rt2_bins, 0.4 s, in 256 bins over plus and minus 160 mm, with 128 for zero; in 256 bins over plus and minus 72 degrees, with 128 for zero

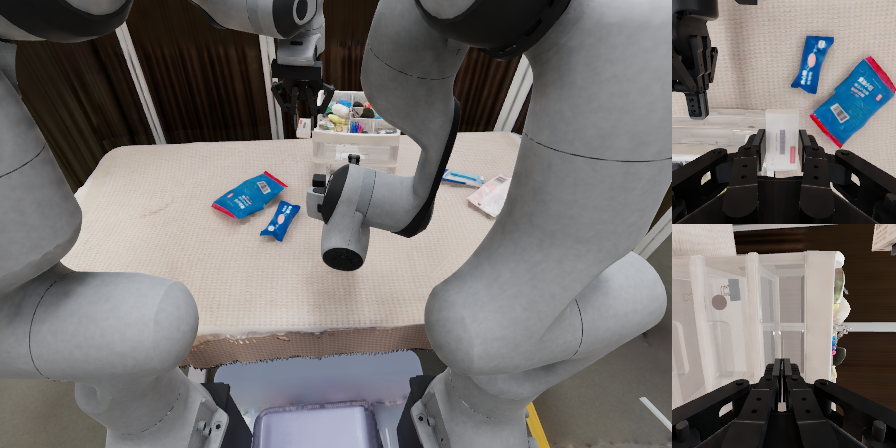R 507 -89 163, 98 -13 -12, 12 -4 99, 1. L 534 23 265, 1 3 -100, 11 99 3, 28. Camera -208 -22 695, 70 -2 -72, -4 -100 0

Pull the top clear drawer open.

0 140 126 128 128 128 128 255 128 127 127 128 128 128 255
